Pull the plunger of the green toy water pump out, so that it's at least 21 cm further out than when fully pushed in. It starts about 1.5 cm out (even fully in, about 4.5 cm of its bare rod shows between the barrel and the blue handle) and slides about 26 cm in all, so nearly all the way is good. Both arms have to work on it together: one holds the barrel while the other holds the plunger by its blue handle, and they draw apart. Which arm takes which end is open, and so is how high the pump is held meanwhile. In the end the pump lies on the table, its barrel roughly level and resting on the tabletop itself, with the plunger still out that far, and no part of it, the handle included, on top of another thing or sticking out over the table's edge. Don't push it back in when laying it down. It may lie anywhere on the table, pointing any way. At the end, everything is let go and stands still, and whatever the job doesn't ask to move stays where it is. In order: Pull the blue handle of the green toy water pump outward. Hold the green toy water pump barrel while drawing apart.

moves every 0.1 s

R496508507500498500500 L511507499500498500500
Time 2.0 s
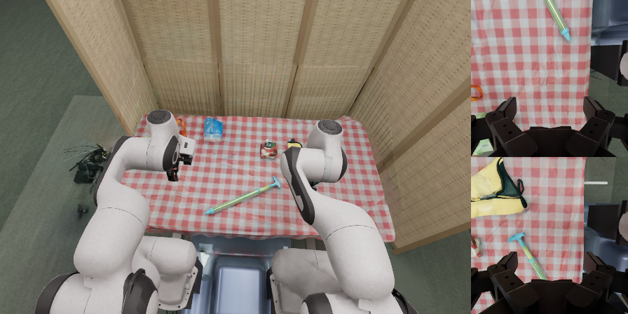C558 R569725361499600499493499400085e561640243 L446724372498600501490501401085e437641253

R492516513500495500500 L523514499500495500500
R488525520500493500500 L535522498500492500500
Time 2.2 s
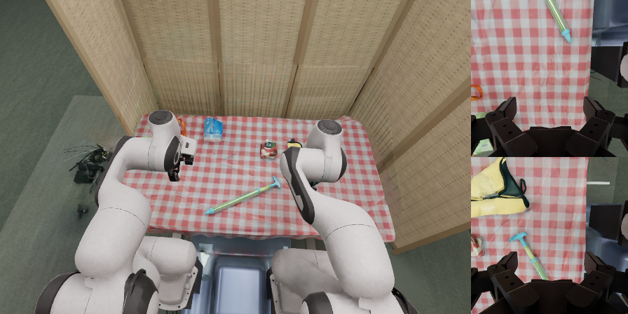C558 R569725363499600501495501400085e561640244 L448725372497600502492501400085e437641253

R484534523499491500500 L545530498500491499500
R482539525498490500500 L548534497499491499500
